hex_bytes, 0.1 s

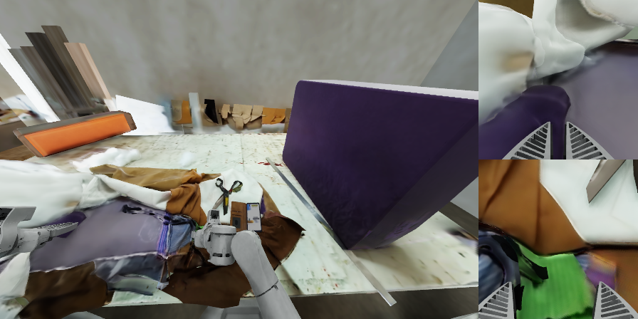R -171 649 335, -38 79 47, 92 35 16, 85. L -665 511 295, -16 71 68, 99 15 8, 13. Base. Camera 711, 0 55 83, 100 0 0

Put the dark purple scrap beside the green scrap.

8008008008008008005607FB7FD7FE800800800F77800800800
